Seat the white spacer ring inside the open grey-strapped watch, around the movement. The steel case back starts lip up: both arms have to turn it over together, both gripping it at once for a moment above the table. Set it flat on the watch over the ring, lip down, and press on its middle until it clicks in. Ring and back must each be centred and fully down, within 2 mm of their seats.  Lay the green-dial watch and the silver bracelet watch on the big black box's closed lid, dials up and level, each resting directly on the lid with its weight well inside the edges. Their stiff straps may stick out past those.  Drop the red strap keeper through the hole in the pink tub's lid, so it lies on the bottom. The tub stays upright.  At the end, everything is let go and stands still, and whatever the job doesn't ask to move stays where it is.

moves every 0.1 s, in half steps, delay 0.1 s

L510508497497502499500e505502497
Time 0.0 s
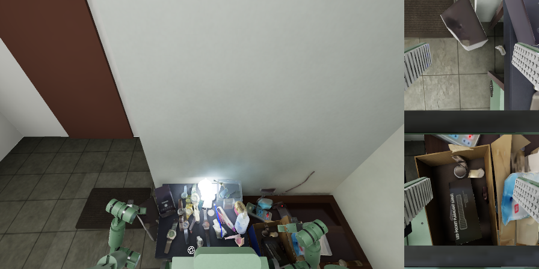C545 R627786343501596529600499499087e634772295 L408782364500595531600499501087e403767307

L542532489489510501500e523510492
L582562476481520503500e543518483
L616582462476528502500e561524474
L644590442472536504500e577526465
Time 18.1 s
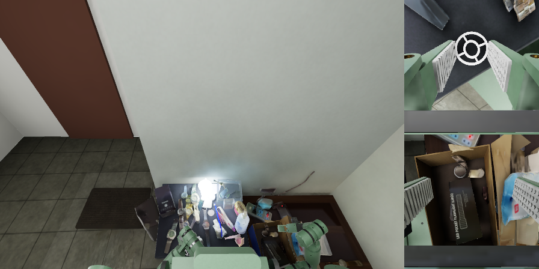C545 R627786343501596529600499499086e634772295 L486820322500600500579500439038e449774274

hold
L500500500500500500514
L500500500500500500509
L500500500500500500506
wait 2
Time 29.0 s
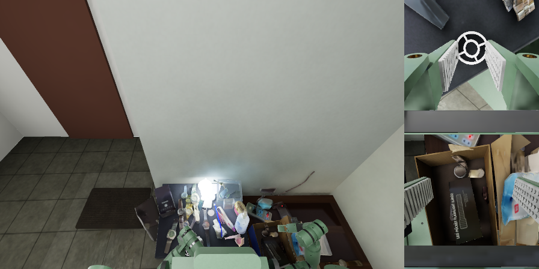C545 R627786343501596529600499499086e634772295 L486820322500600500579500439033e449774274

L500502500500500500512
hold
hold
hold
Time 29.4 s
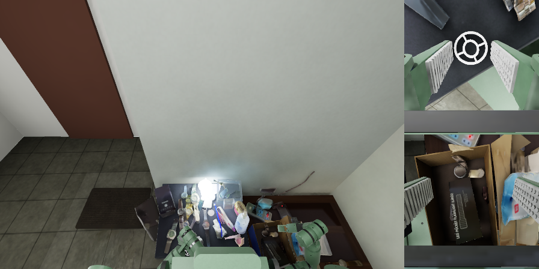C545 R627786343501596529600499499086e634772295 L486820322500600500579500439045e449774273

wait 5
Le500500500
L501502502e500500500
Le500500500
Le500500500
hold
hold
hold
hold
L500502500500500500495
L500502500500500500495
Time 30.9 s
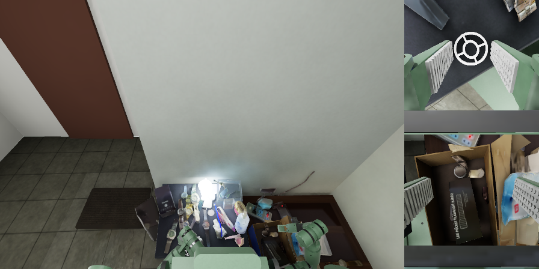C545 R627786343501596529600499499086e634772295 L486820322500600500579500439045e449774273

L500500500500500500495
L500500500500500500495
L500500500500500500495
L500500500500500500495
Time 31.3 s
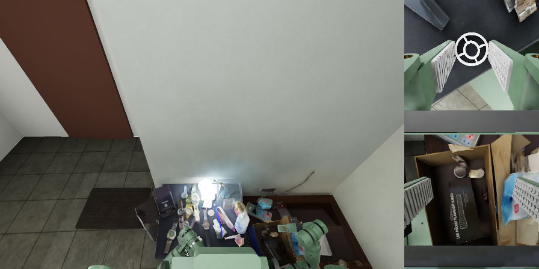C545 R627786343501596529600499499086e634772295 L486820322500600500579500439039e449774273

L500500500500500500495
L500500500500500500495
L500502500500500500495
L500502500500500500509
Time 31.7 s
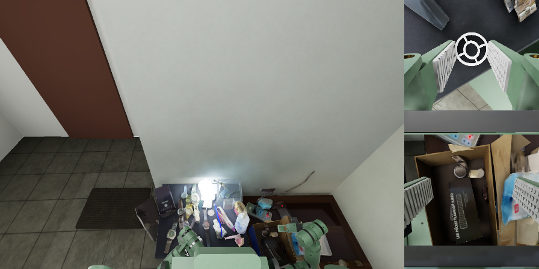C545 R627786343501596529600499499086e634772295 L486820322500600500579500439038e449774273

hold
hold
hold
L500496500
L500494500
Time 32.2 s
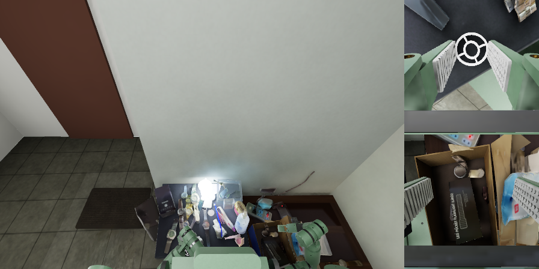C545 R627786343501596529600499499086e634772295 L486820322500600500579500439038e449774274

L500488500
L500484500
L503480501
L503478501
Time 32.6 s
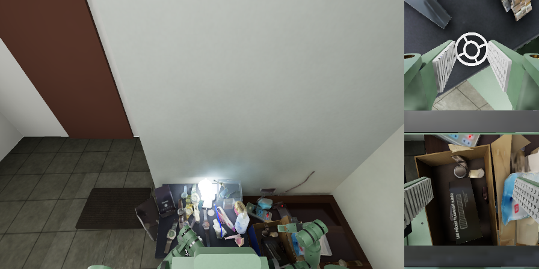C545 R627786343501596529600499499086e634772295 L486817322500600500579500439038e450774274

L501476502
L501476502
L502476504
L502476504
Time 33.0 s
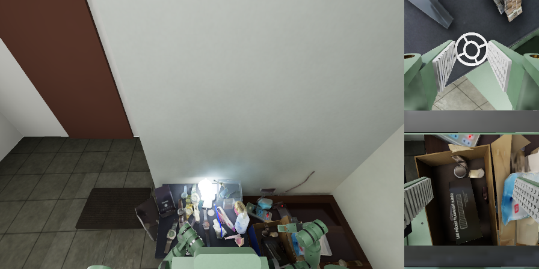C545 R627786343501596529600499499086e634772295 L486812322500600500579500439038e453772276

L505478504
L507478508
L505486504
hold
